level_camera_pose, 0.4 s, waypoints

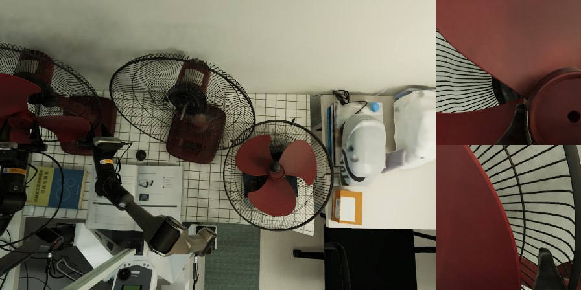R -421 918 204, -31 18 93, 68 73 8, 36. L -570 766 177, -6 18 98, 97 23 2, 64. Camera 1213, 0 99 15, 100 0 0
R395730301469518593568573508036 L358692294494518598597523502064

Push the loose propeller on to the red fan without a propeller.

R395729301469518593568573508000 L357691294493517598597524503023
